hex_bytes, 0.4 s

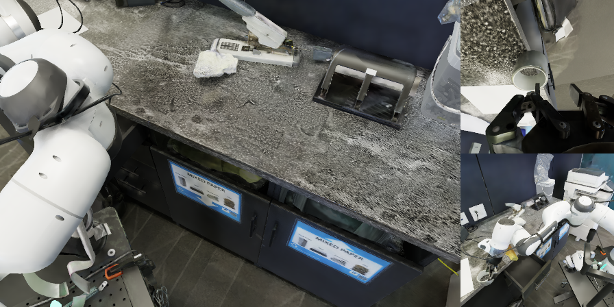R -656 656 830, -36 87 34, -71 -2 -70, 55. Camera 757, 0 81 58, 100 0 0

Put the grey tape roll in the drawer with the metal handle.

7DD7F480281480880E5FE
